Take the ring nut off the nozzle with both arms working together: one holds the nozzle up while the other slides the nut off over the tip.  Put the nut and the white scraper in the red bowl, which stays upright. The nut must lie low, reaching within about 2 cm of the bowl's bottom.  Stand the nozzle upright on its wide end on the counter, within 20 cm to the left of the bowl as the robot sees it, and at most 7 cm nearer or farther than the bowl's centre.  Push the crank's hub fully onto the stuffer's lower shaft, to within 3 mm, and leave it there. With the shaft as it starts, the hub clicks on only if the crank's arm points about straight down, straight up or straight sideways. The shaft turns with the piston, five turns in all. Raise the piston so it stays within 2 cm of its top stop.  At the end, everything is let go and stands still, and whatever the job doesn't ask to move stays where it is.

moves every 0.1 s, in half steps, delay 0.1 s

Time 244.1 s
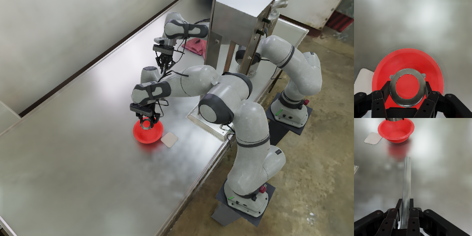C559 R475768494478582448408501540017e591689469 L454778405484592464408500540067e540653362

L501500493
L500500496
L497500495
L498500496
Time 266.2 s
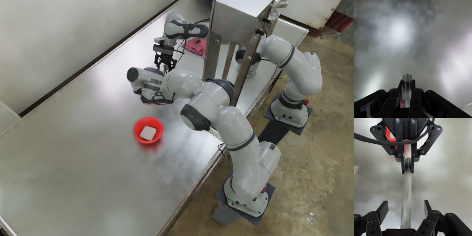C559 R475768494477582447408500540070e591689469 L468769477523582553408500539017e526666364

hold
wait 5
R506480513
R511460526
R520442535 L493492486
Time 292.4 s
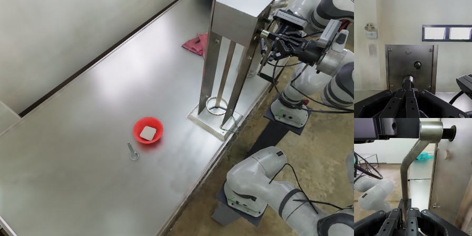C559 R584662410439528426423500564010e732675417 L581630413422500562562500578000e621674263

R514498515500500500519 L491500509
R522490529499502498511 L488500511
R535482543 L486500512
R539482547 L486500512
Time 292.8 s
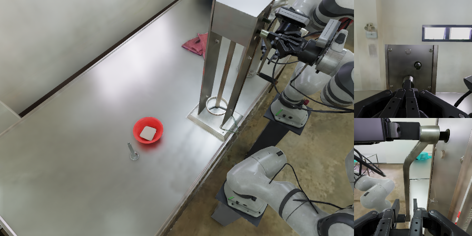C559 R588661414439528426423500564030e733676416 L580630414422500562562500578000e621674263

R543480550 L489500510
R543480550 L489500510
R534484541 L489500510
R534484541 L501500497
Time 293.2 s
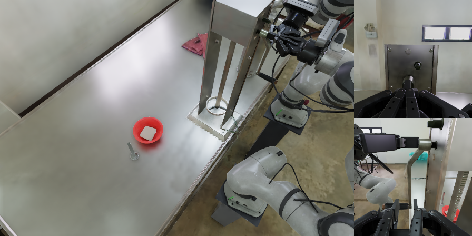C559 R597657425439528426423500564030e734678417 L580630414422500562562500578000e621674263

R536482545 L512500487
R536480545 L519500479
R533482544 L498510461499500498500
R533484548 L469522451
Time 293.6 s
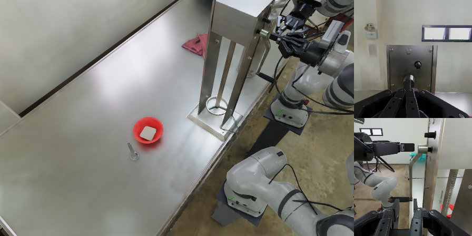C559 R605653434438528426423500564030e735678418 L582630411422500562562500578000e620676261

R533482544 L462524456496502497500
R532482542 L480542474495502494500
R530482541 L490556489493500490500
R531480543 L489562496493498490500
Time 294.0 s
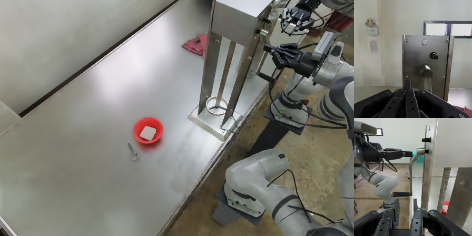C559 R612650443438528427423500564030e735677420 L576637404422505562562500578000e614681254

R519488524 L496534496496500496500
R511492517 L496526493497500495500
R510492520 L496530493496500493500
R514488524 L496532496495500494500
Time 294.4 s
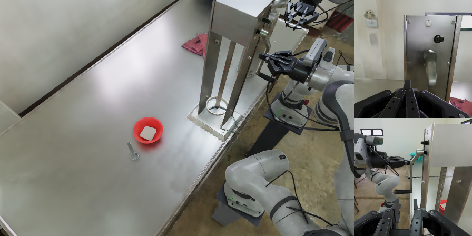C559 R617648449438528426423500564030e735676423 L575646404422511562562500578000e611681252

R511490517 L498524496
R505492511 L498518496498500496500
R505494511 L498518496
R504494512e505498518 L498514496498500496500
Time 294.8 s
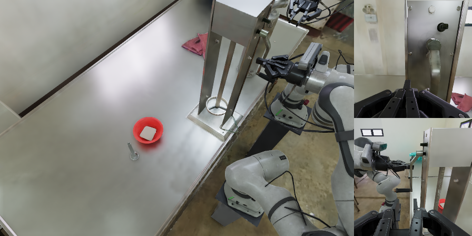C559 R620646452438528426423500564030e735675424 L574651403423515561562500578000e610681251

R504494512e503498519 L498516496
R503492510 L498516496498500496500
R502492508 L498512496e488498495
R500496504 L500506496e489498496
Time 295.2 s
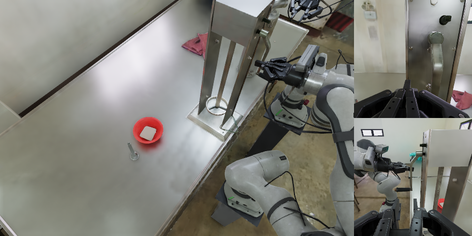C559 R621646454438528426423500564030e736676426 L574654403423517561562500578000e608682251

R496498502
R496498500
R496496500
R496496500
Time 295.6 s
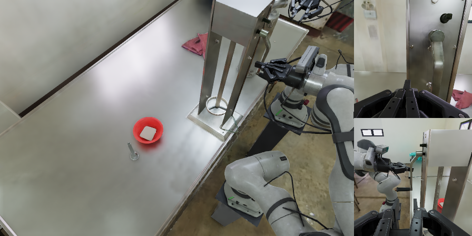C559 R622646454439528426423500564030e736676426 L574654402423518561562500578000e607681250

R496496500
R497498499
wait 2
L507504510
L513510518
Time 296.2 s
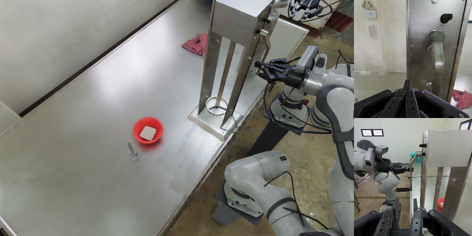C559 R621645454439528426423500564030e735675427 L574654403423517561562500578000e608681251

L526516534
L532516542
L541508551
L545502554
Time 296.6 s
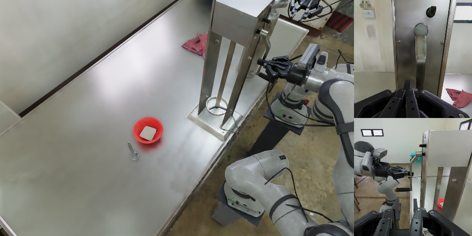C559 R621645454439528426423500564030e735675427 L578657409423517561562500579000e612677255

L547500553
L548490554
L548478554
L546476551
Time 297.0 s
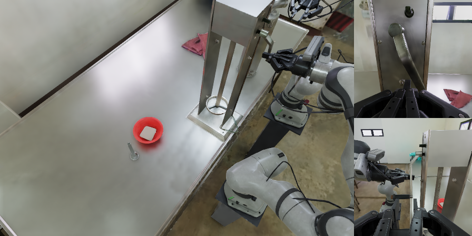C559 R621645454439528426423501564030e735675427 L586656418422517560561500579000e618670263

L547460553
L549444554
L547420553e529470562
L539410546e525474559
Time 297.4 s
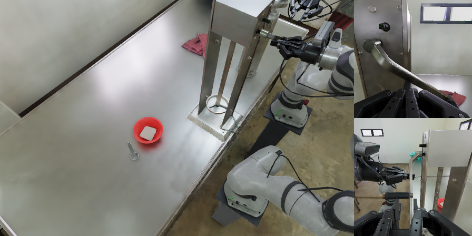C559 R621645454439528426423500564030e735675427 L594648428423518561562500579000e622664273

L524404526
L516400514
L501398497
L490394485
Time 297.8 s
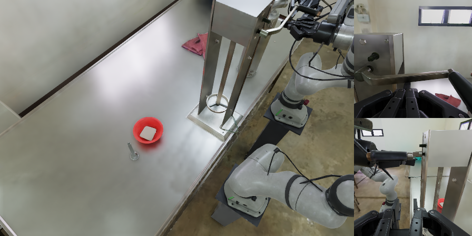C559 R621645454439528426423500564030e735675427 L598631433423519561562499578000e624659282

L475402468
L468410458
L456424444
L450438436e486510469
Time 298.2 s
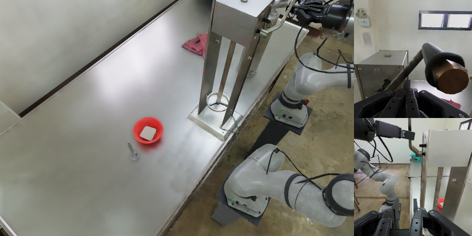C559 R621645454439528426423500564030e735675427 L593613427424518562563499578000e622656282

L448460432e492520462
L452478435
L463490449
L461500448
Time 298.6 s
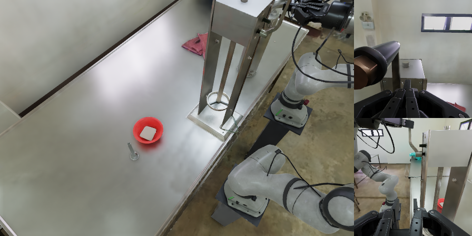C559 R621645454439528426423500564030e735675427 L584606416423517562563499578000e619659275

L452508441
L456512444
L461524448
L462534452
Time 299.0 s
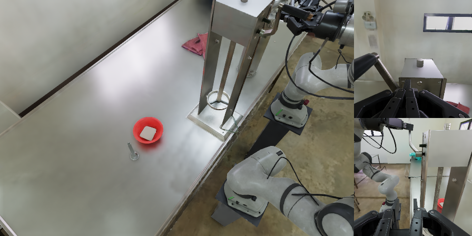C559 R621645454439528426423500564030e735675427 L576607406423517562563499578000e616664267

L463536454
L470546459
L473554464e495548464
L476554470e500548469
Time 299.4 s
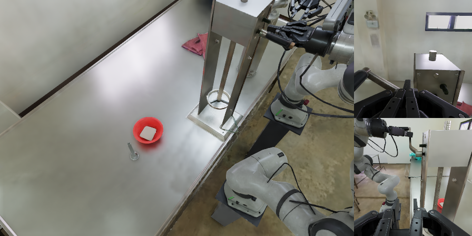C559 R621645454439528426423500564030e735675427 L570614398423517561562499578000e613671259

L481558476
L487564482
L488564486
L496568493
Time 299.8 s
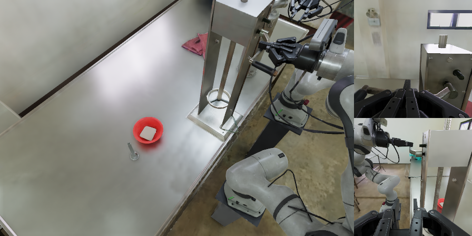C559 R621645454439528426423500564030e735675427 L566625393423517561562500578000e613680254

L502570499
L504566503
L513564512
L519566520e484506490
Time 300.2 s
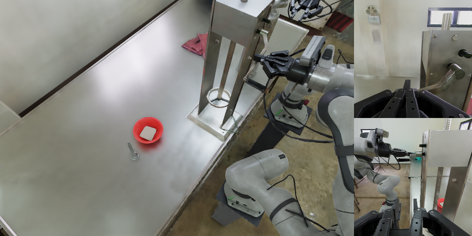C559 R621645454439528426423500564030e735675427 L566638393423517561562500579000e611687250

L520564521e482498491
L525556528
L530550537
L531548538
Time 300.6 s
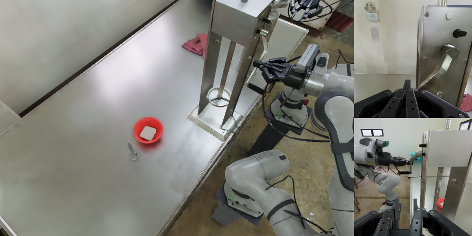C559 R621645454439528426423500564030e735675427 L570648397423517561562500579000e610687249

L536540545
L540532549e518464527
L540528549e516460528
L542518553
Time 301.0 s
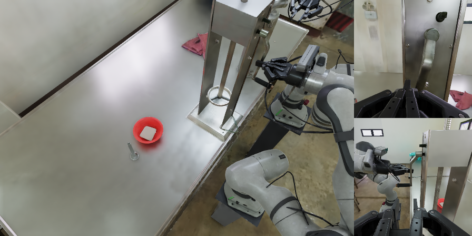C559 R621645454439528426423500564030e735675427 L576656406422517561562500579000e614683253

L546506555
L548504554
L548492556
L548482554
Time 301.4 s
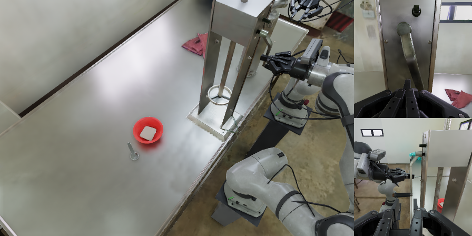C559 R621645454439528426423500564030e735675427 L583657415422517560561500579000e620675261

L546480551
L548464554
L551448557
L550424555
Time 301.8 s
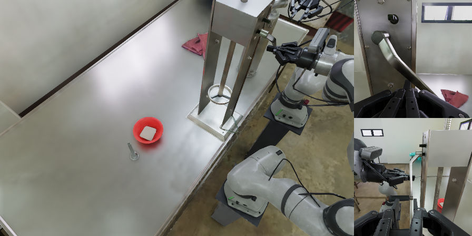C559 R621645454439528426423500564030e735675427 L591652425422518560561500579000e624669270

L542414548e525470563
L529406530e517478547
L519400520
L505398502
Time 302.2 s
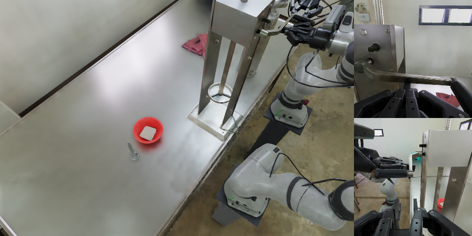C559 R621645454439528426423500564030e735675427 L597637433423518561562500579000e628663280

L495394489
L492432488
L497472495
L499494498
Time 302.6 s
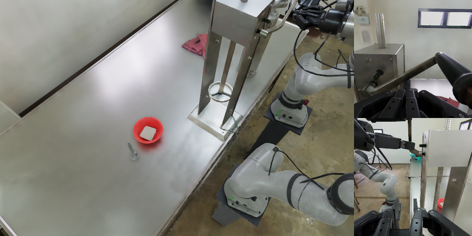C559 R621645454439528426423500564030e735675427 L597622432423519562563499578000e626659284

L499494498
L499496498
L499496498
L499496498
L499496498
L499496498
L499496498
L499496498
L499496498
L499496498
L495486494
L493474490
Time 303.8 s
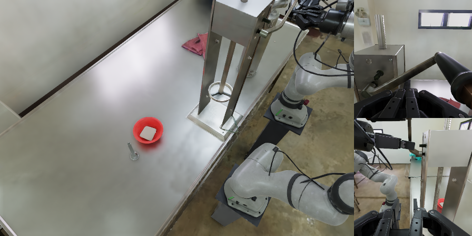C559 R621645454439528426423500564030e735675427 L597621432423518561562500578000e627659284

L486460480
L480456474
L467454461
L456452448
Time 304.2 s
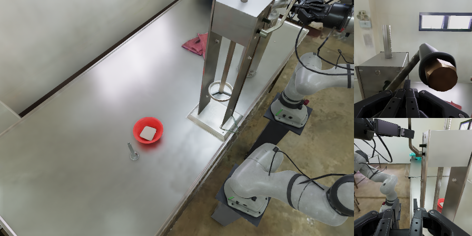C559 R621645454439528426423500564030e735675427 L594613427423517561562500578000e625659283

L452466441
L453486443
L465502457
L463512458
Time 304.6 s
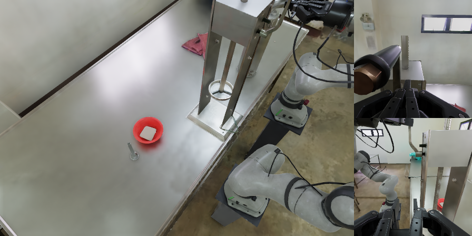C559 R621645454439528426423500564030e735675427 L585604416423516562562499578000e621660276

L459518454
L461522454e492528462
L463534458e491534460
L464546460
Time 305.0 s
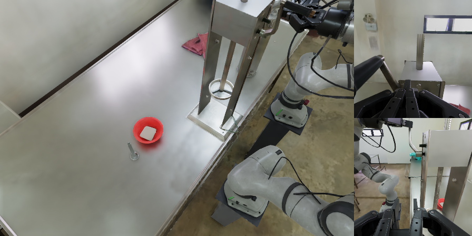C559 R621645454439528426423500564030e735675427 L577604406423516561562499578000e619665269

L467548465
L471556470
L471564470
L468570467494498496500
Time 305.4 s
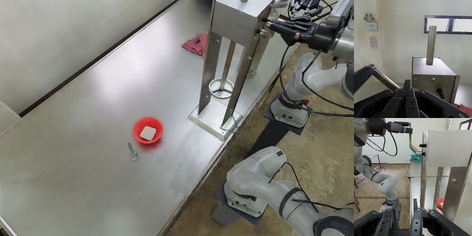C559 R621645454439528426423500564030e735675427 L571610399424514563563498577000e617672262

L468584467491496496500
L485574483
L489572492
L495578498
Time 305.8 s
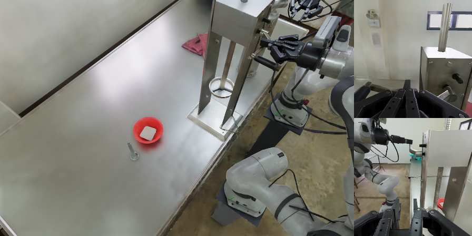C559 R621645454439528426423500564030e735675427 L566622392423516561562500578000e615681255

L501582506
L504580509
L512578519
L517578525
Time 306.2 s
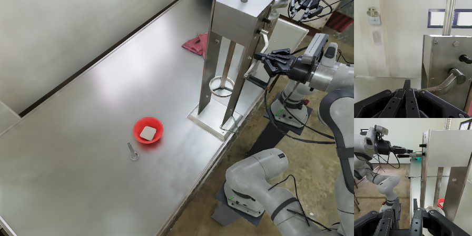C559 R621645454439528426423500564030e735675427 L565634392422516561562500579000e614688251

L518576527
L526572534e483492493
L531570540e483478497
L532566542
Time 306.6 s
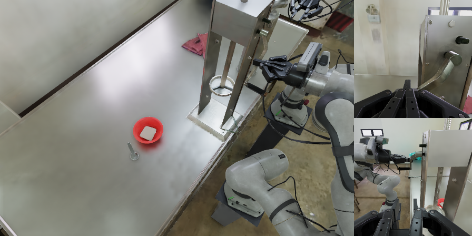C559 R621645454439528426423500564030e735675427 L568645396422516561561500579000e614690250

L537556546
L539548552
L541548555
L545536558
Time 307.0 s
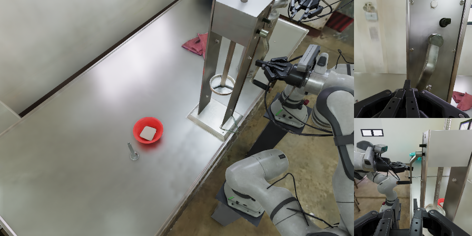C559 R621645454439528426423500564030e735675427 L575653404422516561562500579000e615685253

L549526558e523456538
L549522558
L548512561
L551502562
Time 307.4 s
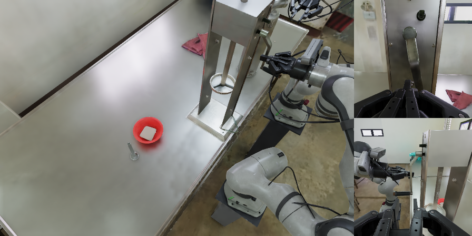C559 R621645454439528426423500564030e735675427 L582655413422517560561500579000e621678260

L549500558
L551482562
L555468564
L557444563
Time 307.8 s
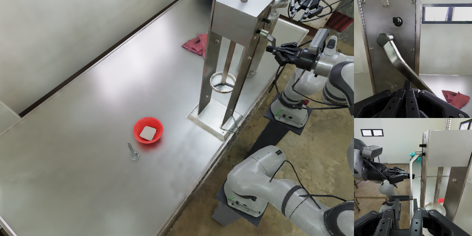C559 R621645454439528426423500564030e735675427 L589651423422517560561500579000e626672269

L549434558
L535422538
L525418528
L512412510e503478532
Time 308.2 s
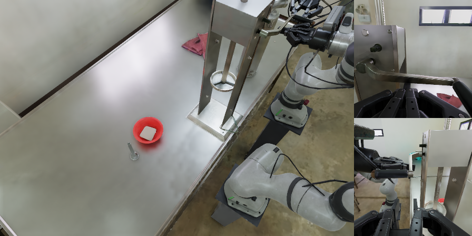C559 R621645454439528426423500564030e735675427 L597637432422517561562500579000e629664280

L503408501e500480527
L487412484
L478422473
L463434458
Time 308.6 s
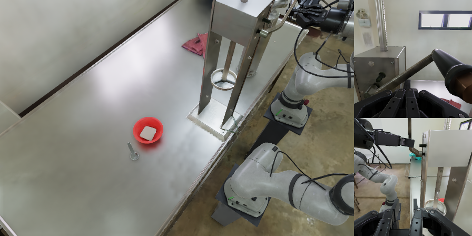C559 R621645454439528426423500564030e735675427 L596618430423517561562500578000e628661284

L456442448
L454464445
L457482446
L465498457
